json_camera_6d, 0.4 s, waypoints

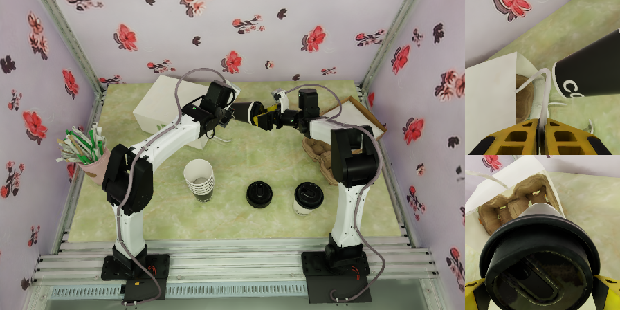R 103 -143 1062, -86 -15 48, 50 -43 76, 74. L -39 -162 992, 13 -32 94, 84 54 6, 4. Camera 965, 0 -51 -86
{"right": {"position": [0.103, -0.143, 1.062], "rotation": [-0.092, -0.891, -0.445, 0.495, -0.429, 0.756], "gripper": 0.074}, "left": {"position": [-0.039, -0.162, 0.992], "rotation": [0.525, -0.781, -0.339, 0.841, 0.537, 0.065], "gripper": 0.004}}

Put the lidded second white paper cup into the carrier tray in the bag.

{"right": {"position": [0.087, -0.150, 1.066], "rotation": [-0.070, -0.842, -0.535, 0.439, -0.507, 0.741], "gripper": 0.070}, "left": {"position": [-0.040, -0.157, 0.995], "rotation": [0.534, -0.785, -0.315, 0.836, 0.545, 0.057], "gripper": 0.000}}
